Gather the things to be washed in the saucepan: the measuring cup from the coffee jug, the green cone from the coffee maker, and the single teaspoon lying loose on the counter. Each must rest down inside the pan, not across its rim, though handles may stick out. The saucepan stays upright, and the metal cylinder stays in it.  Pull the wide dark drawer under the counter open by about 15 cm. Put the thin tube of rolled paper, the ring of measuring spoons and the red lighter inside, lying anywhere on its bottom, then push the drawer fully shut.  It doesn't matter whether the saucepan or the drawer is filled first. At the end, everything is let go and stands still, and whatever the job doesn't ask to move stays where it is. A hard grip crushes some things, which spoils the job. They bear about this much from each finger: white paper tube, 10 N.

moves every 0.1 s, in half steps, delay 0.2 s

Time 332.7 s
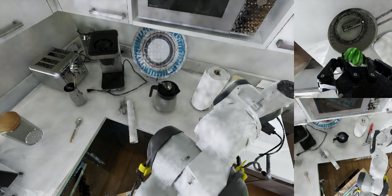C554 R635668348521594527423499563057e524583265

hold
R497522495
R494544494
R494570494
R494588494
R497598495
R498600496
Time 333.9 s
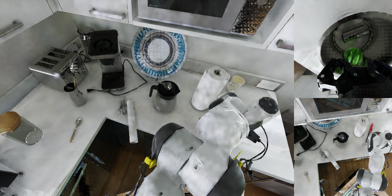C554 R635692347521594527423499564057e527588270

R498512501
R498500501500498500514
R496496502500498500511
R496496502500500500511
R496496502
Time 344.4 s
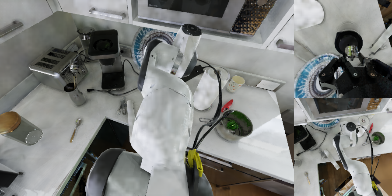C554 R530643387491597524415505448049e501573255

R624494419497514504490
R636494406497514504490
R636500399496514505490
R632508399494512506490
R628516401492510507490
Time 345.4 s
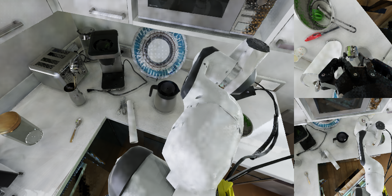C554 R580644358495598517405501469049e509573252

R648548438483508498490
R649550439483508498490
R643546445483506498490
R637544451485506497490
R611534465487502498490
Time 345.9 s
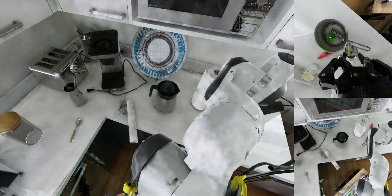C554 R607653342497600507402499479049e517577258

R588526477490500499490
R551514493
R527504504
R511498508
R504496507503494501490
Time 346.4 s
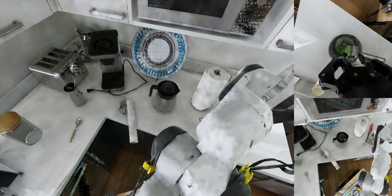C554 R625659335500600499401500484049e526585266

R502496504503494501490
hold
hold
hold
hold
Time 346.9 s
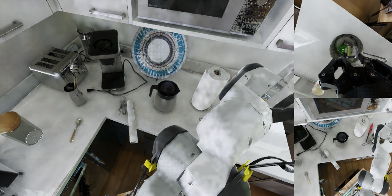C554 R626659336500600499401500483049e527586267

hold
hold
hold
hold
hold
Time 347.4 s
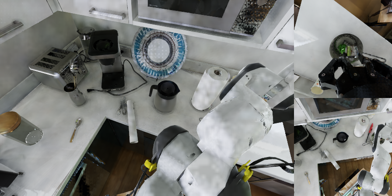C554 R626659336500600500402500481049e527586267

hold
R500522500
R501544502
R501572502
R503592501
R503604501
R499606503
R495596503
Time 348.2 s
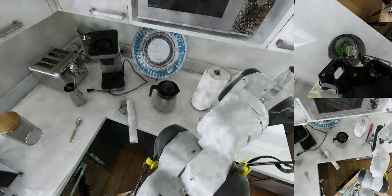C554 R626668335498600498402498482049e528587268

R493588504
R493570504
R493556504
R493534504
R493518504
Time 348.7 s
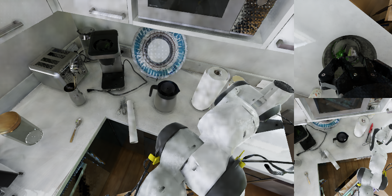C554 R627685335498600498402498482049e530590271

R494508506505500497514
R494504506505500497511
R492502502504500498511
R490500499
R492496498
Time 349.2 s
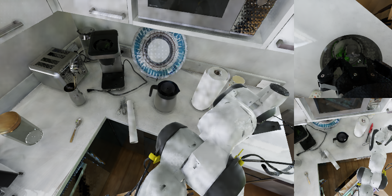C554 R627688336499600498402499482055e530591272

R494496497
R498496496
hold
hold
R504502498
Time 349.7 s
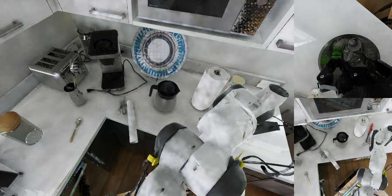C554 R626688336499600500402499482060e529590271

R504502498
R504502500
R504502500
R504502500
R504502500
R504502500
R504480500
R504458500
R500416500
R495380498
R443372492499506503477
R398380487502512504477
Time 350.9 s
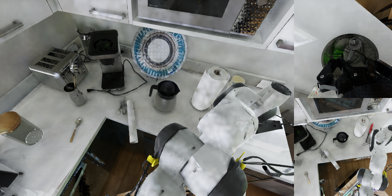C554 R627683336501600501402501481060e528588269

R349406482503518505481
R313430479503520505491
R293452471504518507500
R290464469506518506500
R291476468509516504500
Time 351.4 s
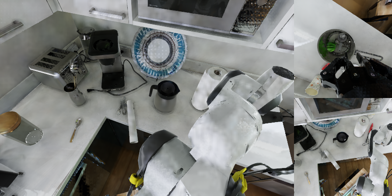C554 R609664338501600503401501488037e518578258

R294484468510516501500
R296494472512514501500
R299502473513512500500
R302508475513510500500
R306514473513510500500
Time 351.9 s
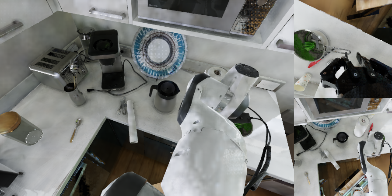C554 R573659337500600507400500497037e504569236

R309516476513508500500
R312518477513508500500
R316520479515508499500
R319520480515508499500
R319522480515508499500
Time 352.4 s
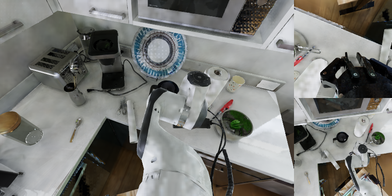C554 R536661336501599514400501500037e496568217

R320522482516508500500
R320524484516508500500
R319524485515508503500
R320526486515508506500
R319526489515508506500
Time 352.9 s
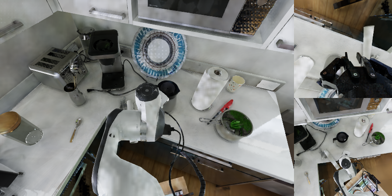C554 R505664336505597523400504502037e491570205

R320526491515508506500
R319526494513508507500
R320526495512508509500
R318530501512508509500
R318532503509506509500
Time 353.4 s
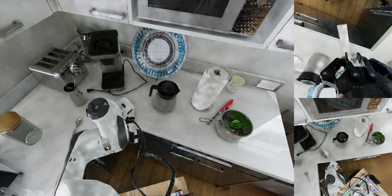C554 R467668334507594535400506505037e487572202

R314532510507506508500
R315528516506506506500
R315526523506506506500
R314528526507506508500
R310528528507506508500
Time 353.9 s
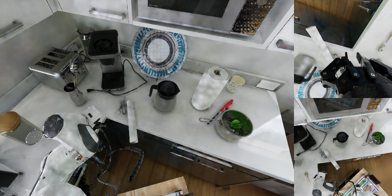C554 R433673332506590543400504506037e480571208

R319526528505506509500
R340524523500506509500
R383508527498508513500
R409498529494510515500
R428496530493510513500
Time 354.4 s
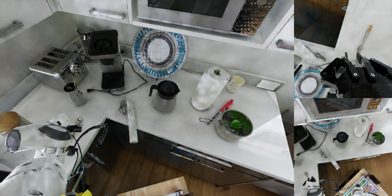C554 R401680332507585552400505505037e474570228

R452502521491508509500
R470508512491508505500
R489508508492508502500
R499504510496508500500
R503500510499506498500
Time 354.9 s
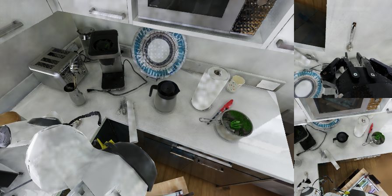C554 R390679335502586551400499506037e482572250

R506498511500506496500
R505498509499506498500
R501498506
R500500504
hold
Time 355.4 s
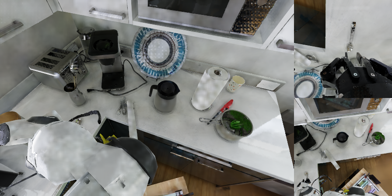C554 R390679336504586550400499509037e482573253

hold
hold
hold
hold
R495522496
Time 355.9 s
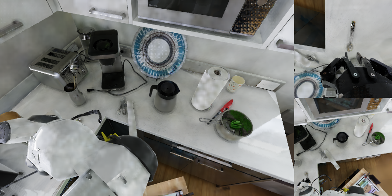C554 R390680336504587549400499510037e483573255

R491544491
R490574490
R489596488
R493600490
R495598491
R496578493
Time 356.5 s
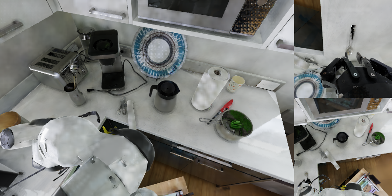C554 R389688335505586552400499510037e482576261

R497558495
R496530497
R496512500
R495500503500500500463
R495496503503500501463
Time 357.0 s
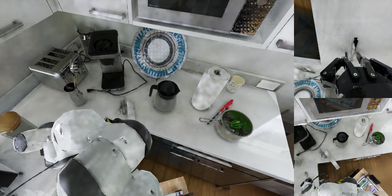C554 R389701334505587549400500510037e480581270

R496496502503500501467
R496496502501498502477
R499496503500500500487
R499496503500500500492
R500498500500500500492
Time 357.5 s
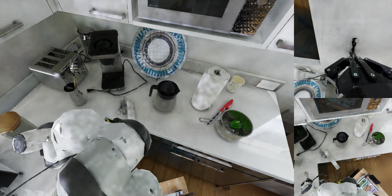C554 R388701334505587550400500510008e480582270

R500498500500498500492
R500484496
R500468491
R500440484
R500416475
R505410477
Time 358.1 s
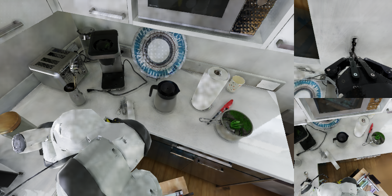C554 R388700335504586550400499510008e480582270

R511416478
R516446482
R517474486
R520496487
R518506488
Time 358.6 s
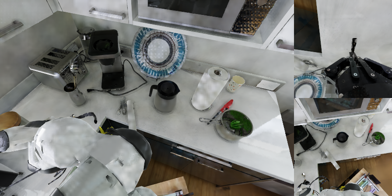C554 R385686332504586551401498510008e480576260

R517508489
R512506489
R510502493
R506500494
R503498496
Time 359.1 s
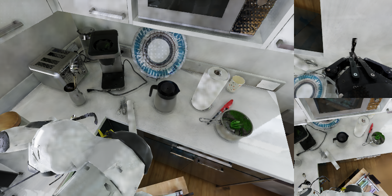C554 R387686331504586550400499510008e481575257

hold
hold
hold
hold
hold
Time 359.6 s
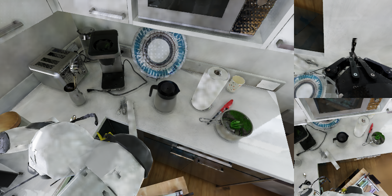C554 R388686331504586550400500509008e481574255

hold
R517496502
R536492503497500499492
R579480507496500497492
R612470510497498495492
R602470513505500493492
R631458515510500490492
